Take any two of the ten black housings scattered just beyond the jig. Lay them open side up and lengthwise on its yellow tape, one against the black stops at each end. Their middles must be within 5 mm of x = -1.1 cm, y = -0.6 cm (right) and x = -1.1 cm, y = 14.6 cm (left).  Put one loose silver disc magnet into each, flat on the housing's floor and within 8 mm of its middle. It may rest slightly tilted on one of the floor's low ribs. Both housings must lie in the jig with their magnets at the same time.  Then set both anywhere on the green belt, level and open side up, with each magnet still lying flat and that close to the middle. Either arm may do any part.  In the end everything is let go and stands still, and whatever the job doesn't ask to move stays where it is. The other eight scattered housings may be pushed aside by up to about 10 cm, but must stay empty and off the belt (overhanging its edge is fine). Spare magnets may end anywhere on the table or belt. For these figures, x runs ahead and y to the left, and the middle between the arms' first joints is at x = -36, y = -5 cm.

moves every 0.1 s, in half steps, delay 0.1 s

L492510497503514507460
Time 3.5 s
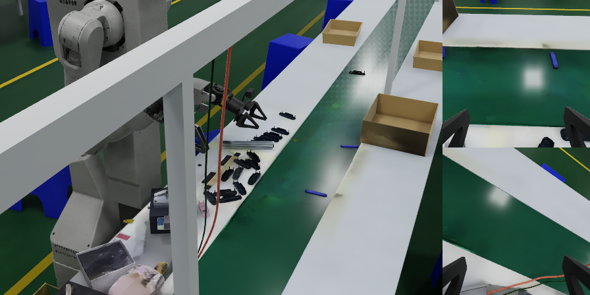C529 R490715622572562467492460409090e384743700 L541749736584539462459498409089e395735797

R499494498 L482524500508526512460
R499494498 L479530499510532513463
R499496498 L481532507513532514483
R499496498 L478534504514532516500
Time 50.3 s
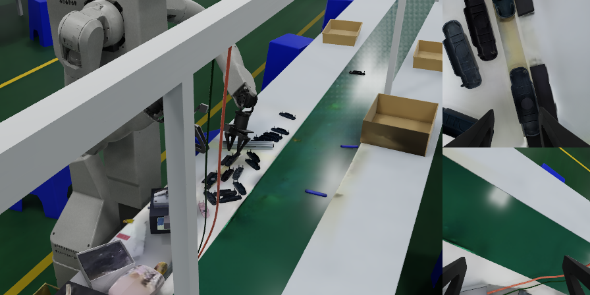C529 R490715622572562467492460409090e384743700 L513780733477591467420501559042e490694847

L494504505491460509500
L484514508494478507500
L484518508500494504500
L494514501
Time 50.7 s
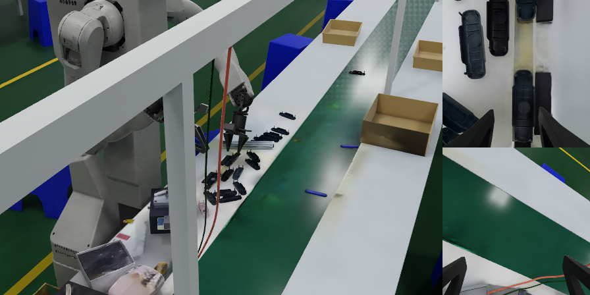C529 R490715622572562467492460409090e384743700 L511782734481589458409500541042e485695851

L499510498
L499512498
L499508498
L497510499
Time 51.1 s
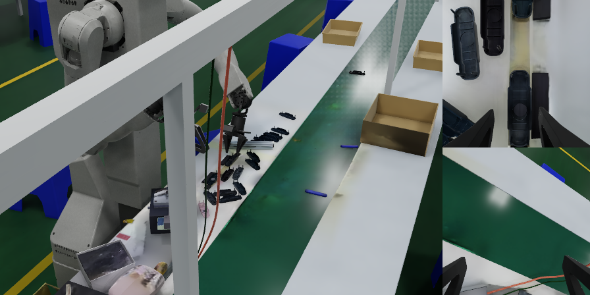C529 R490715622572562467492460409090e384743700 L511783734481589458409500541042e484696851

L495510498
L496506497
hold
hold
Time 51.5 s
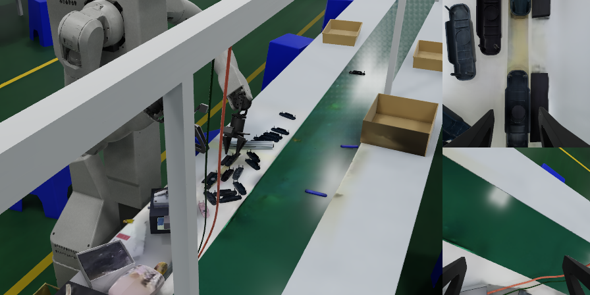C529 R490715622572562467492460409090e384743700 L510785734481589458409500541042e484696850

hold
L499508498
L497518499
L497522499
L496522500
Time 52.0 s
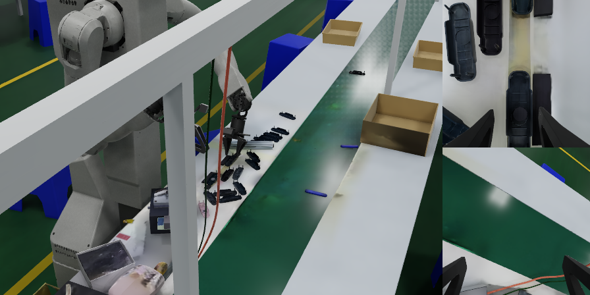C529 R490715622572562467492460409090e384743700 L511787733481589458409501541042e484697850

L497516499
L500512500
L500508500500500500479
L500504500500500500479
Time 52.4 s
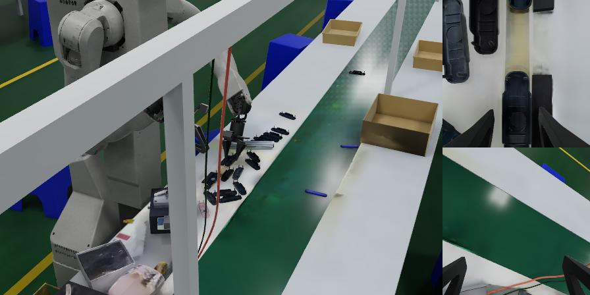C529 R490715622572562467492460409090e384743700 L510789733481589458409500541038e483699849

L499502498500500500487
L500500500500500500495
L500500500500500500495
L500500500500500500495
L502480499500500500505
L504460498
L518452478
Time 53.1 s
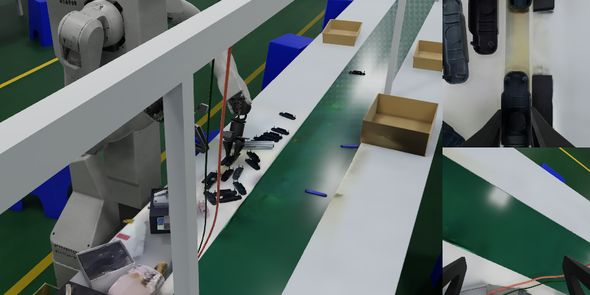C529 R490715622572562467492460409090e384743700 L510789733481589458409500542027e483699849

L533452458
L540464457
L540476444
L537492443
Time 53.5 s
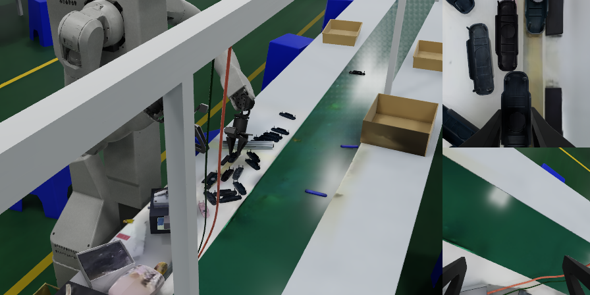C529 R490715622572562467492460409090e384743700 L514782727481588457409500542027e486700846

L547498434
L531492448
L534490449
L537494447
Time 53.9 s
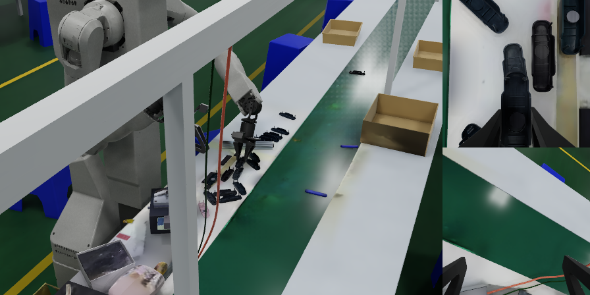C529 R490715622572562467492460409090e384743700 L520781717481588457409501542027e490706836

L547500436
L532490445
L530488446
L535492446
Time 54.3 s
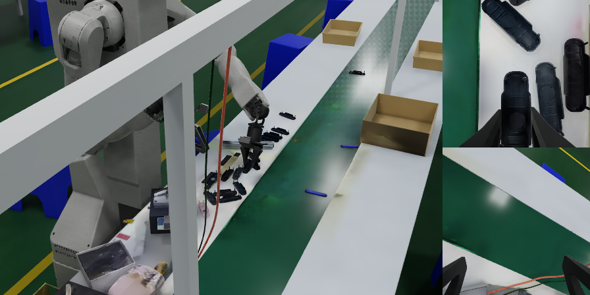C529 R490715622572562467492460409090e384743700 L527781706481588457409501542027e494711825

L547500440e521526431
L534490449e513520448
L527488445
L533492443
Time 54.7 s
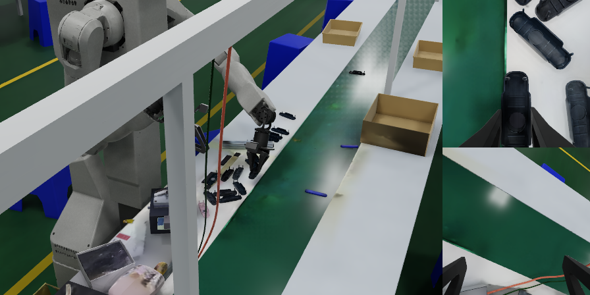C529 R490715622572562467492460409090e384743700 L532782698481589458409501542027e497714817

L548494438
L534488449
L524494456
L521504464
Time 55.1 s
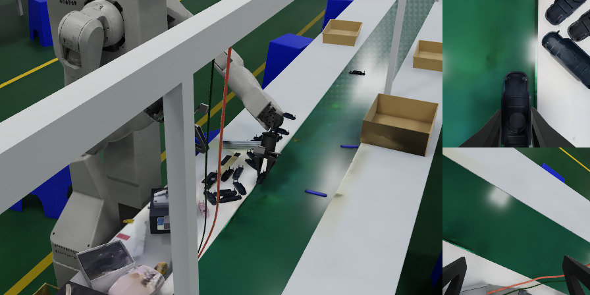C529 R490715622572562467492460409090e384743700 L539781688482588457409501541027e501716807

L524512471
L520506471
L510506480
L502508490
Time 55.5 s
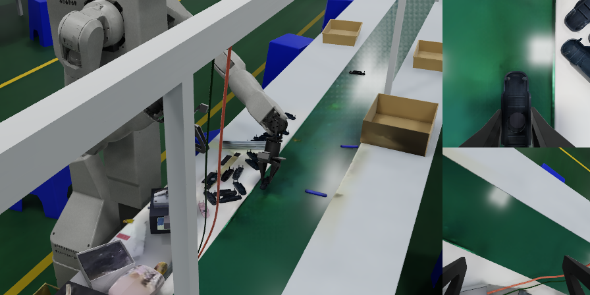C529 R490715622572562467492460409090e384743700 L543784683481589458409500541027e502717801

L497510499
L496512502
L499512503
L494512501
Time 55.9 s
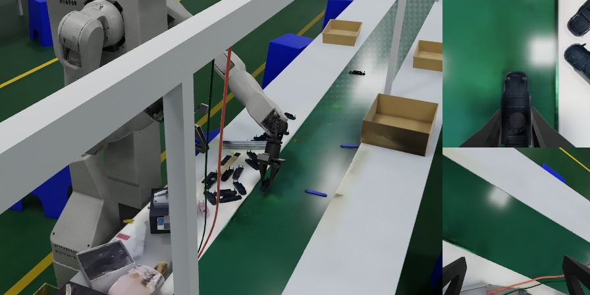C529 R490715622572562467492460409090e384743700 L542785682481589457409501541027e502718800

L494512501
L496510500
L497506499
hold
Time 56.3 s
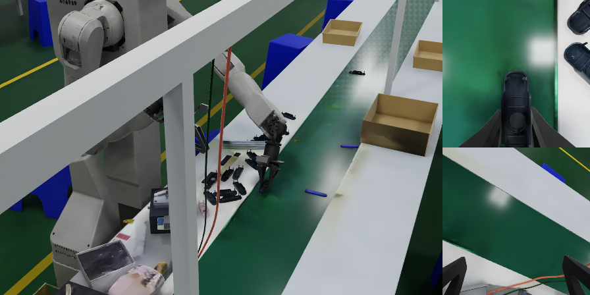C529 R490715622572562467492460409090e384743700 L542788683481589457409500541027e501718799

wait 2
L500504500
L500508500
L500510500
L498510501
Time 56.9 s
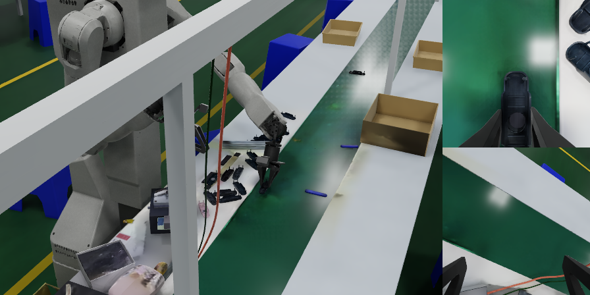C529 R490715622572562467492460409090e384743700 L542788682481588457409501541027e501718799

L497508499
L497506499
L499506498
L500506500
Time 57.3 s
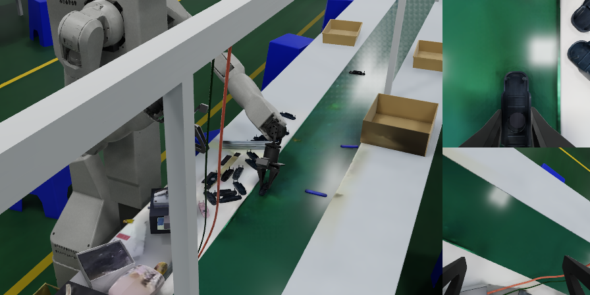C529 R490715622572562467492460409090e384743700 L541790682481588457409500541027e501719799

L500504500500502500514
L498502501500502500512
L500500500500500500509
hold
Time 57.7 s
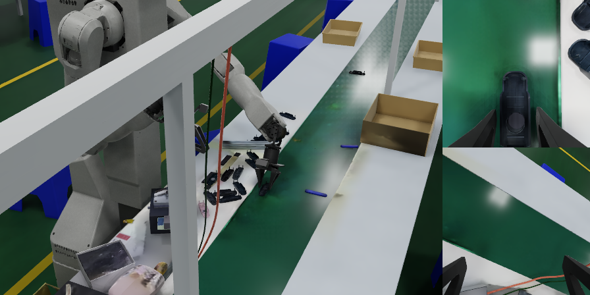C529 R490715622572562467492460409090e384743700 L541791682481588457409501542037e501719798

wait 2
L502478499
L504456498
L481442507500502500507
L463436515499500498507
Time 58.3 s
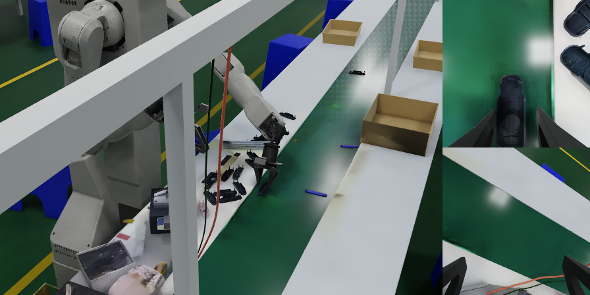C529 R490715622572562467492460409090e384743700 L539786682480589458410500543040e500718801

L445460524
L432488529
L418510532
L438514524
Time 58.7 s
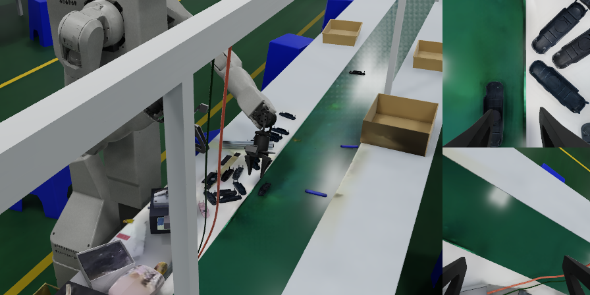C529 R490715622572562467492460409090e384743700 L528779685482588457409502542043e498718808

L447508523
L444500522
L430496526500502500500
L448504522
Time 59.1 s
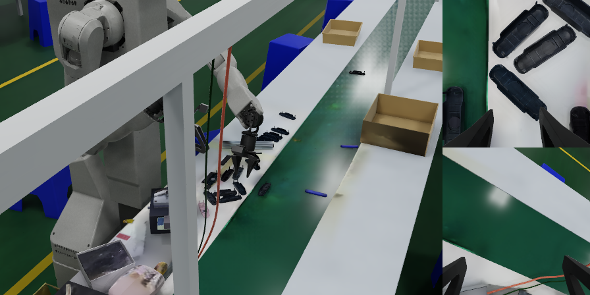C529 R490715622572562467492460409090e384743700 L518779688481588457409502542043e494719813

L452506520e472508524
L445504524e464510528
L423502525
L441504521
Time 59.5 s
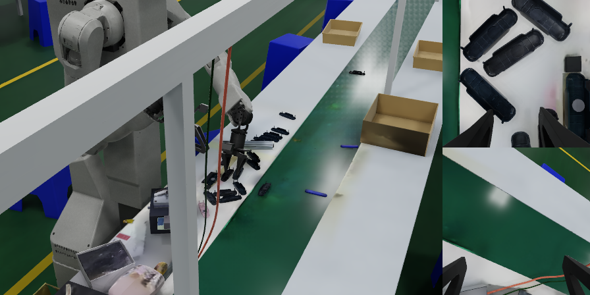C529 R490715622572562467492460409090e384743700 L508779691482588457410502543043e489720818

L454506519
L462502518
L464502517
L461502516
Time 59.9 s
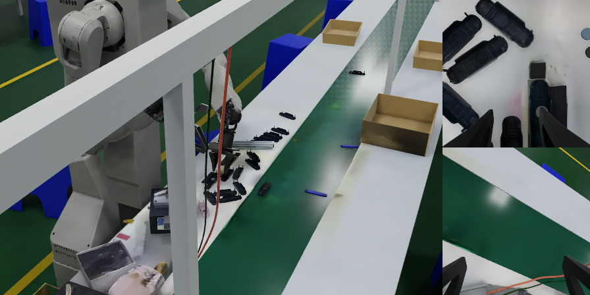C529 R490715622572562467492460409090e384743700 L498780694480588457410501543043e485720822

L476502511
L489510510
L496516506
L495516504
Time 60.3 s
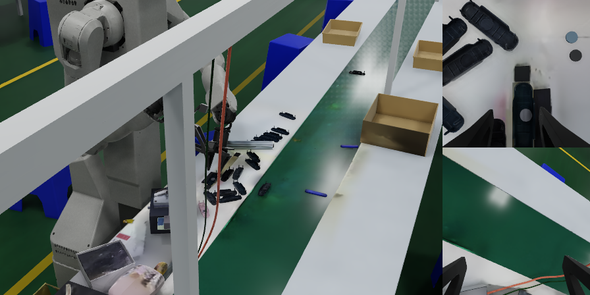C529 R490715622572562467492460409090e384743700 L494780695480588457410501543043e482721824

L495516503
L495518503
L496516502e486510498
L494514501e483510497
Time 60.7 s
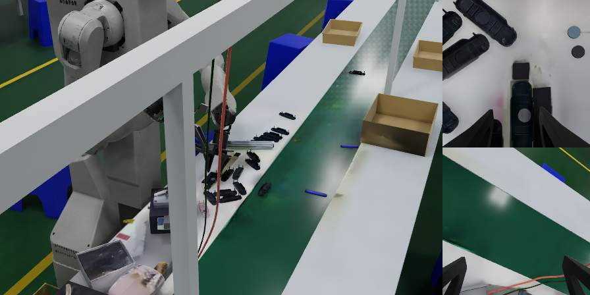C529 R490715622572562467492460409090e384743700 L493784696481589458410502543043e481721824

L491512500
L496506502
hold
hold
